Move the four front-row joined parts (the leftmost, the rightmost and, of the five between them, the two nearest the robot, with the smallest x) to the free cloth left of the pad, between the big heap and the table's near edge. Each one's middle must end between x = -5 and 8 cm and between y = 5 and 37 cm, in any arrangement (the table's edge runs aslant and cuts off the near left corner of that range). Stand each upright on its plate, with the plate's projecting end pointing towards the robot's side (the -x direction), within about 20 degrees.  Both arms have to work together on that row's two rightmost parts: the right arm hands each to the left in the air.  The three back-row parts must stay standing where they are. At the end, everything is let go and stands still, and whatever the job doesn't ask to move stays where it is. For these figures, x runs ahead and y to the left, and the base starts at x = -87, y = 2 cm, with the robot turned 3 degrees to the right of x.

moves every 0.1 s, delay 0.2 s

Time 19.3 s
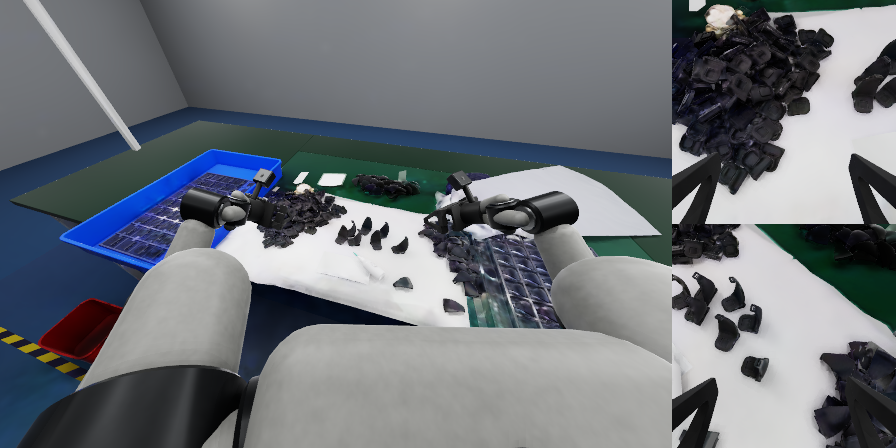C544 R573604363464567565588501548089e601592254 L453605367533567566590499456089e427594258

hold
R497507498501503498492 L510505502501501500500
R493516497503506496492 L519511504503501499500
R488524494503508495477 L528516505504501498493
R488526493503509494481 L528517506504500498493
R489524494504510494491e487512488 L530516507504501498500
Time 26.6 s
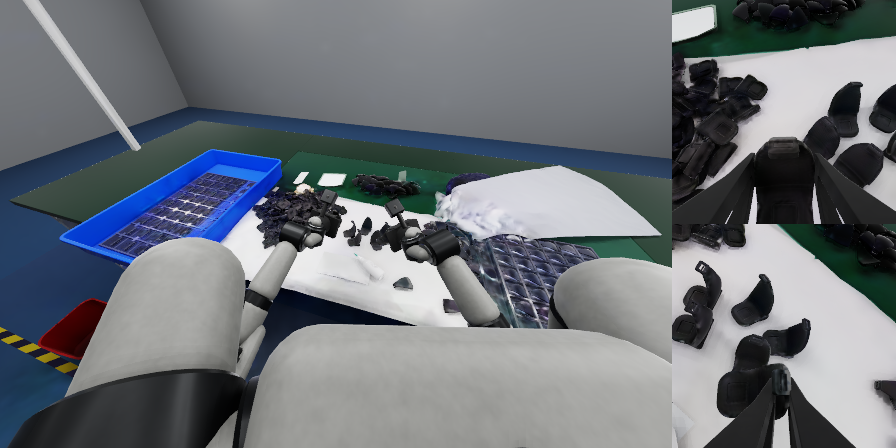C544 R542625367483563576589477539008e581605257 L496628381542551575587500451040e445603265

R463493497500487500492 L467503478501494501490
R478495498500492500492 L480506483500496500490
R480494499501493500492 L481503485501496500490
R471495498501490500492 L474500483502494500490
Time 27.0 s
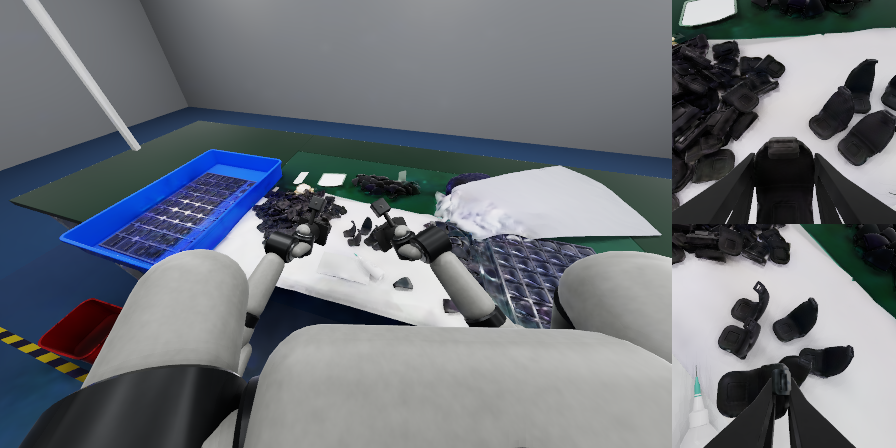C544 R531623365472564572583478552008e583603261 L487629374538552577590500456040e442604257

R462494497501487500492e506487519 L467502479501493501490
R479494500501493500492e506489515 L481504484500496500490
R480492501501493500492 L480501488501496500490
R473494500501491499492 L471498489502494500490
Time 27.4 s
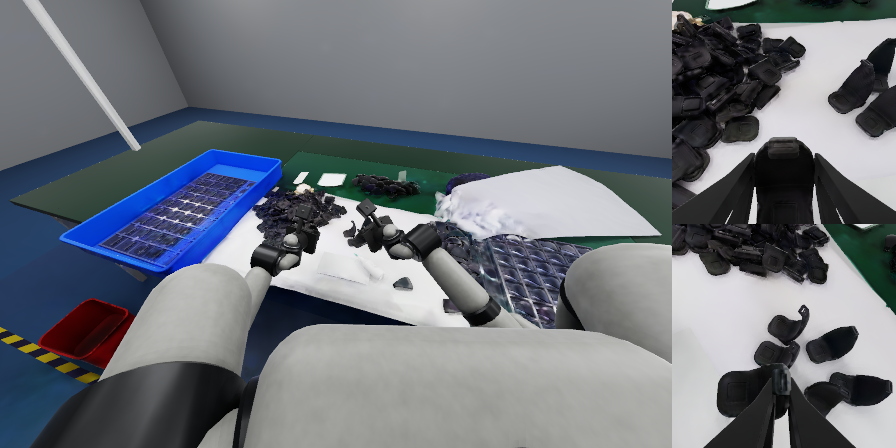C544 R518622364461563567575479563008e584600266 L477631367533552579592500462040e439605248

R463493497501487500492 L464500487502493500490e490494478
R476492499501492501492 L481502489500496499490e491494486
R477491501502493501492 L478500494500495501490
R469493499501490500492 L470496497502494500490
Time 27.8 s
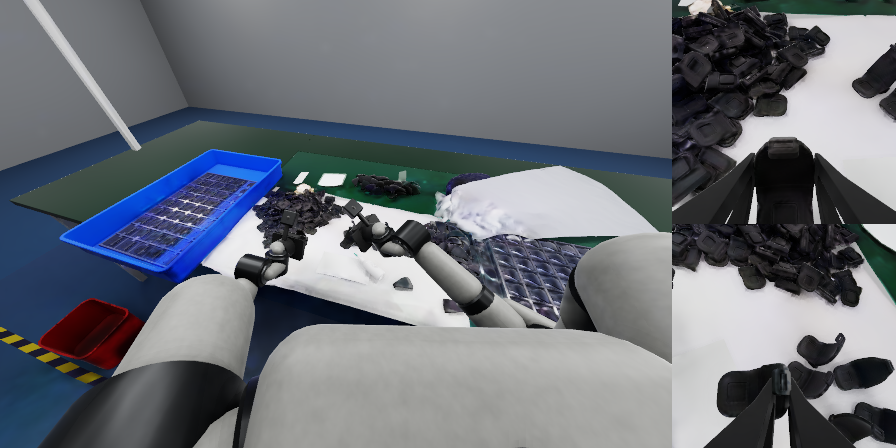C544 R508622363453563562566479572008e584596271 L466632363527551581595500468040e437604241

R461492496500487501492 L461498496502492500490
R476490501501493501492 L479501495501496500490
R484491502502495501492 L479500499500496500490
R483495499501495500492 L470498503501494499490
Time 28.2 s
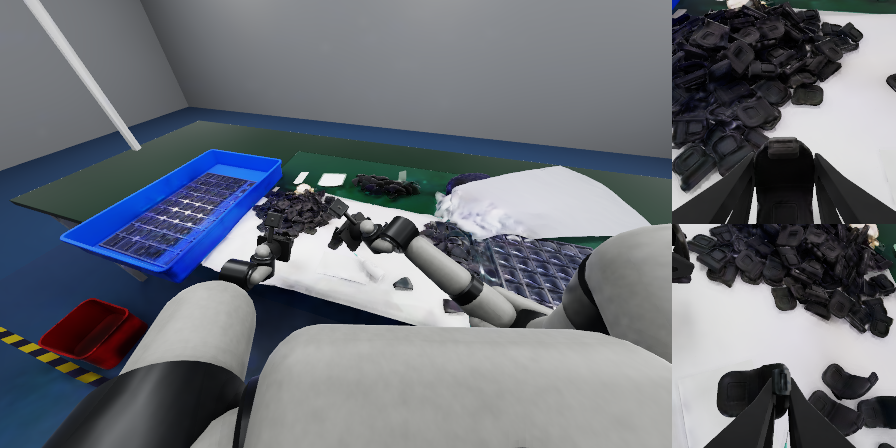C544 R498620362446563555556479580008e582594276 L455631362520550584597501476040e436603238

R479495498500494501492 L460498505501492500490
R485493500501496501492 L478499503501496499490e494495501
R493494501 L479496505501496499490e493495503
R497496500 L468494508502494501490
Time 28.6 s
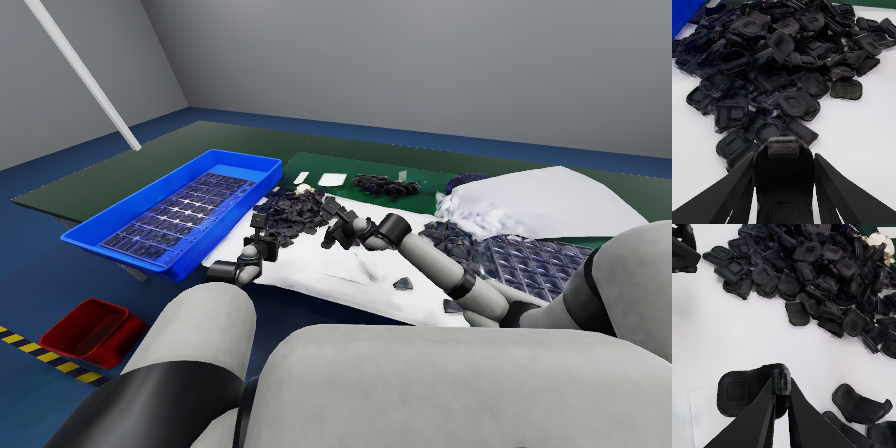C544 R492620362442563552551479583008e581593279 L444633363515551585599499483040e435603238

R497497500 L458494510502491502490
R497497500 L476492508502495501490
R498497500 L478498507502496500490
R499497500 L471504507502495500490
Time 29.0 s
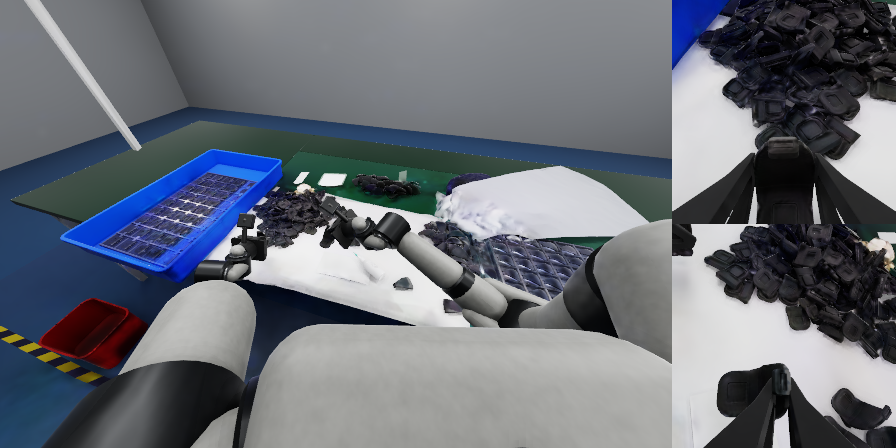C544 R492620362442563552551479583008e580593279 L432633365508552585600501490040e434602239

R499497500 L467506506502494500490
L480507505502497500490
L489509504
L493510502
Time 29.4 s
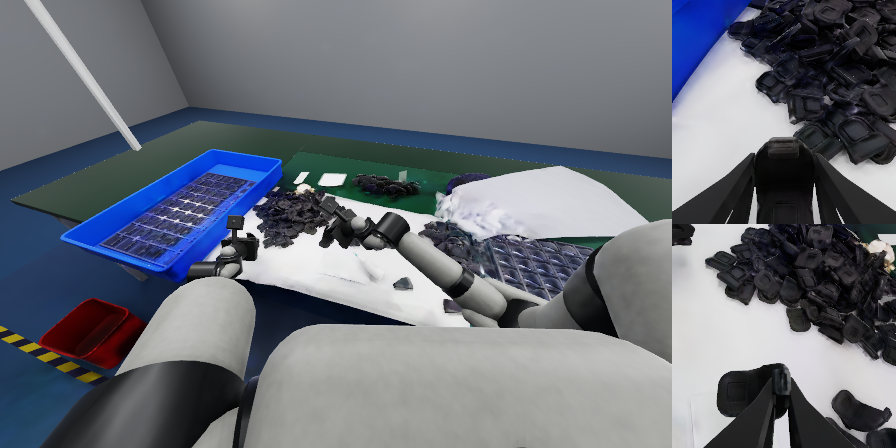C544 R492620362442563552551479583008e580593279 L423638366503552586600500496040e434602241

L497509502
L496505502
L497503503
L499501503
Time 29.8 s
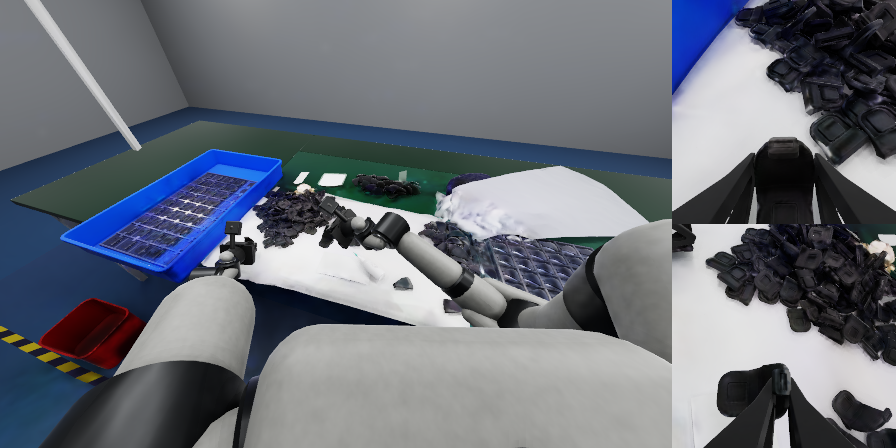C544 R492620362442563552551479583008e580593279 L420644366503552585600500497040e434602241

L500501503
L499501503
L499502503
L500502502
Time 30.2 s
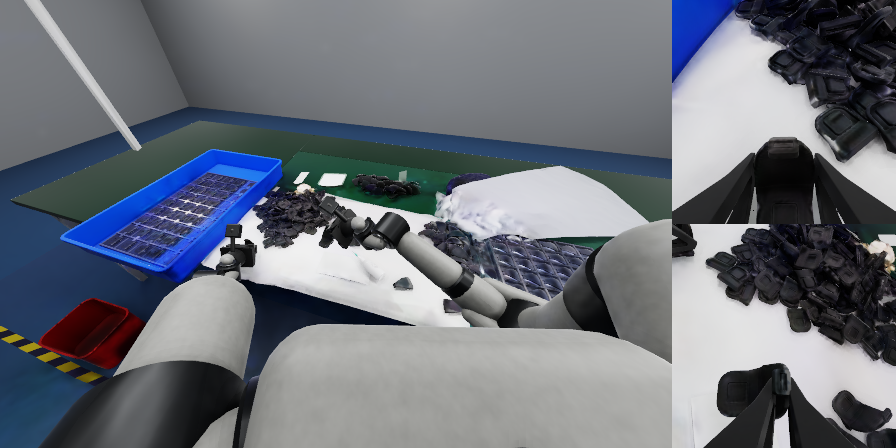C544 R492619362442563552551479583008e580593280 L420646366503551586600500497040e435602242

hold
hold
hold
hold
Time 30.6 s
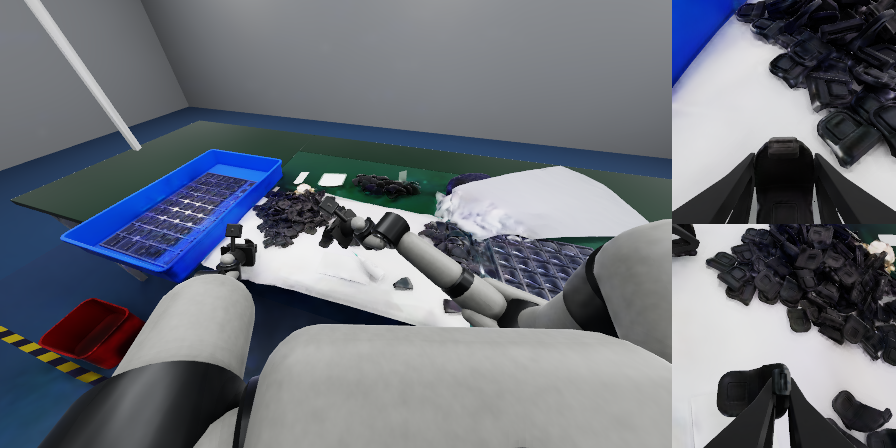C544 R492619362442563552551479583008e580593280 L420646367503550586600500497040e435603242

hold
hold
hold
L500499500500500500519
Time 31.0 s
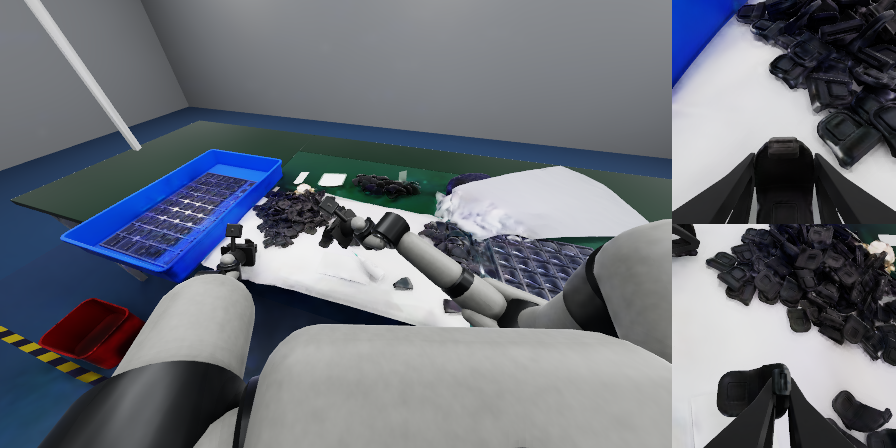C544 R492619362442563552551479583008e580593280 L420646367503550587600500497040e435603242

L500499500500500500519
L500499500500500500517
L499496501
L499496501
L499497501
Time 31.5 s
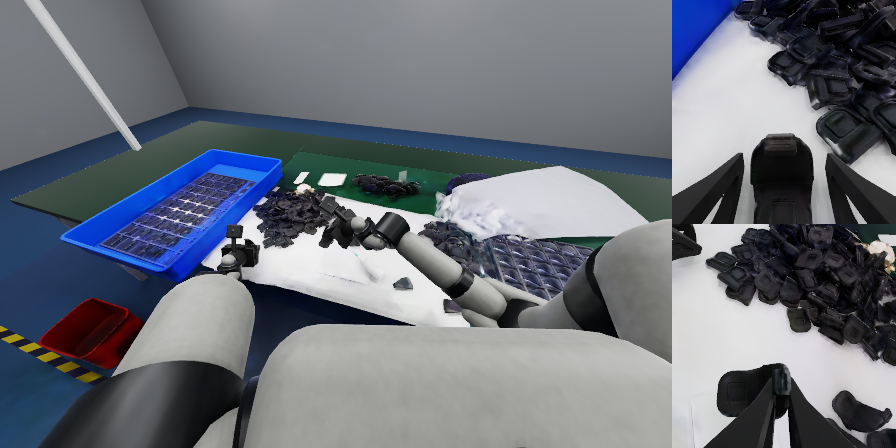C544 R492619362442563552551479583008e580593280 L420647367503550586600500497056e435603242

L499497501
L500489493
L500481484
L509473474501501500500
L518471468500503500500
L529480476501505499500
